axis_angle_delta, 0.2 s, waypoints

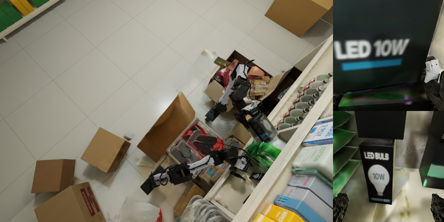R 376 72 576, 99 11 -13, 11 -99 1, 93. L 187 244 760, 95 -29 -13, -30 -96 0, 60. Camera -10 -227 1640, -21 22 -95, 73 69 0

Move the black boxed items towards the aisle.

right position: 0.1 0.1 -0.2; rotation: -0.91 0.24 0.34 0.7; gripper: 9.4
left rotation: 0.94 0.30 -0.15 0.2; gripper: 5.5
